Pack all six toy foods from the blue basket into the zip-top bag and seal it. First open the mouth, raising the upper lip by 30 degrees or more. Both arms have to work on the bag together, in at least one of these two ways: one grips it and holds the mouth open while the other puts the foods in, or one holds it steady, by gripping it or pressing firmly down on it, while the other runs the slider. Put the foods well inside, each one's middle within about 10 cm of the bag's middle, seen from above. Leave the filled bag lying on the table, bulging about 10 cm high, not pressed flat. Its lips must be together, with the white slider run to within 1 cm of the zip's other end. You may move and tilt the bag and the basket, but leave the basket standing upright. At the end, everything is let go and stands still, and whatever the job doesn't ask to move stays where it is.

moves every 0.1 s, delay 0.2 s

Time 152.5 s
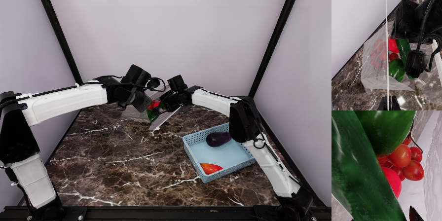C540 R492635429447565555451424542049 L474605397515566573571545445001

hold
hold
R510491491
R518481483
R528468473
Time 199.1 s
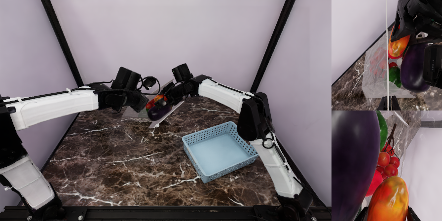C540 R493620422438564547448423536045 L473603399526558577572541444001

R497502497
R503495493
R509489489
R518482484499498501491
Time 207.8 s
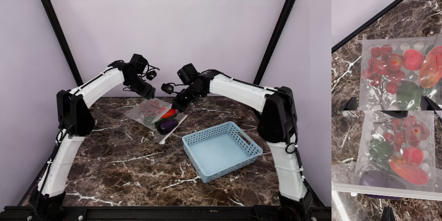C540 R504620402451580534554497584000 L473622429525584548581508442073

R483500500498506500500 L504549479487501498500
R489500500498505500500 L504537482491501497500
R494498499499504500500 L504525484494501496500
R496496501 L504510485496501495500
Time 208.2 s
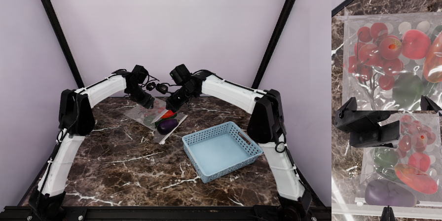C540 R499622402451581533557501582000 L472638425523589539581504442073

R495496501 L503515484494501496500
R495496501 L503518483493501497500
R495496501 L502521482492502498500
R496498500 L501524480491502498500
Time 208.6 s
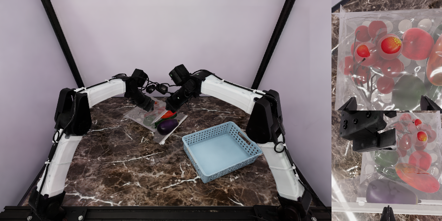C540 R498621402452581534559501581000 L473638426526586543581504442073

R498501499 L500526479490501499500
L500529478489502500500
L500532477488502500500
L499532477488502501500
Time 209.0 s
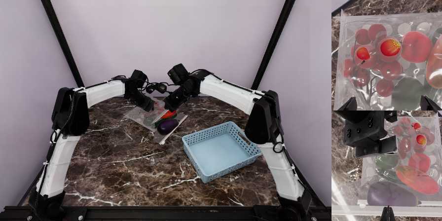C540 R497620402452581535559501581000 L473638426528585545581504442073

L498532476487501501500
L498531475487501502500
L498531476486501502500
L498531476486502502500
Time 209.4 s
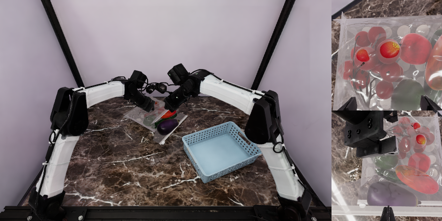C540 R497620402452581535559501581000 L473638426529584546581504442073

L497531476486501502500
L497531476486501502500
L498531476486502502500
L497531477486502503500
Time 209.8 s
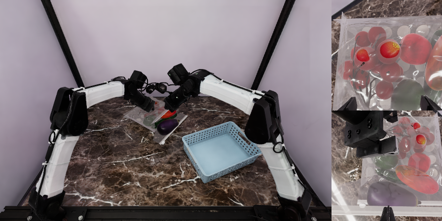C540 R497620402452581535559501581000 L473638426529584546581504442073

L496530477487502503500
L496531477487502503500
R504511502 L496531477487502503500
R507521503 L496530477487502504500
R513527502 L496530477487502504500
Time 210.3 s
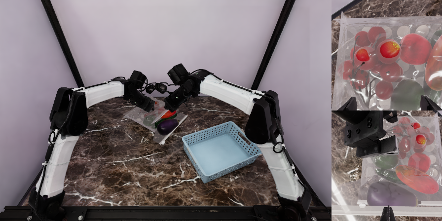C540 R498623401453581534559501581000 L473638426530583546581503442073

R516520502 L496530477487501504500
R514506504505500504500 L495530477487501504500
R510491507508500506500 L495530477487501504500
R508490507507500505500 L494530478487501504500
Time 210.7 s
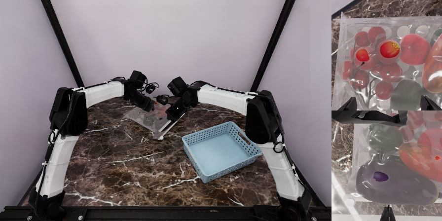C540 R502637399456584530560503580000 L473638426530583546581503442073

R506491506506499504500 L495530477487501504500
R505494505505499503500 L495530477487501504500
R506497505504499502500 L495530477487501504500
R506500504503499501500 L495530477487501504500
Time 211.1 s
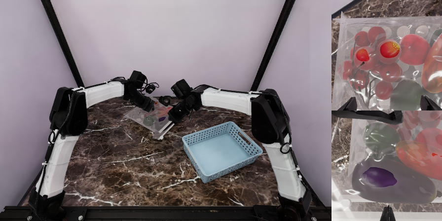C540 R502638400453582533560501580000 L473638426530583546582502442073

R506502503 L495530478487501504500
R507505502 L495530477487502504500
R508507500 L495530477487502504500
R509509500 L495530477487501504500
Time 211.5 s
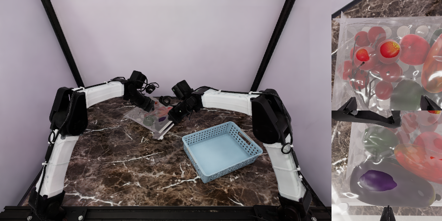C540 R502638401452580535560501580000 L473638426530583546582502442073

R509509499 L495530477487501504500
R509508499 L495530478487502504500
R510508498498500498500 L495530477487502504500
R510508498498499497500 L495530477487502504500
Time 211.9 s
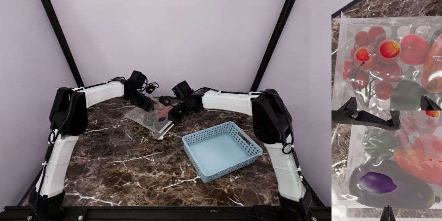C540 R501638401451579537560500580000 L473638426530583546582502442073

R510508498498499497500 L495530477487502504500
R510508498498500497500 L495530477487502504500
R510508498498500497500 L495530477487502504500
R509508497498500497500 L495530477487502504500
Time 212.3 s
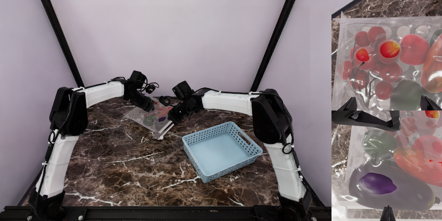C540 R501638401450578536559500581000 L473638426530583546582502442073

R509507497497500497500 L495530477487502504500
R508507497497501497500 L494531478487501505500
R508506498497501497500 L494531478487501505500
R508506498498501497500 L494530478487501505500
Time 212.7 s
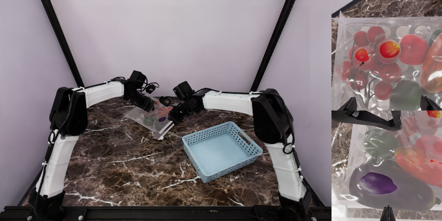C540 R502638401449578536558501581000 L474638426531583546581502442073

R507506498498501497500 L494530478487501505500
R507504498494501491500 L494531478487501505500
R506503498489501485500 L494531478487501505500
R505505498487501481500 L494531478487501505500
